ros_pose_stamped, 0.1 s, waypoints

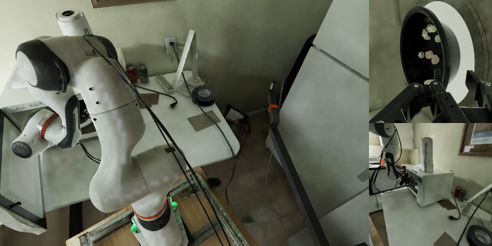R 606 195 107, 76 -34 -55, -50 22 -84, 39. Camera -275 27 862, 58 -34 -74, -51 -86 0
pose: {position: {x: 0.6059, y: 0.1949, z: 0.1069}, orientation: {x: -0.480, y: 0.737, z: -0.400, w: 0.259}}
gripper: {position: 0.0385}

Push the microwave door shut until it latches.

pose: {position: {x: 0.5624, y: 0.2010, z: 0.1347}, orientation: {x: -0.484, y: 0.728, z: -0.408, w: 0.263}}
gripper: {position: 0.0378}
